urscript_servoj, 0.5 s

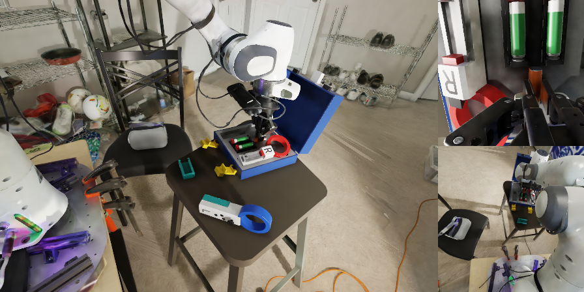R joints -4 37 -1 -102 2 139 5, 659 -63 -5, 1 0 -100, 19 98 0, 13. Camera 223 -494 441, 41 65 -64, 86 -52 3
servoj([-0.0753, 0.6440, -0.0189, -1.7760, 0.0347, 2.4213, 0.0862])
rq_move(216)

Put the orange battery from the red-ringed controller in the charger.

servoj([-0.0841, 0.6628, -0.0098, -1.7360, 0.0212, 2.3868, 0.0580])
rq_move(255)
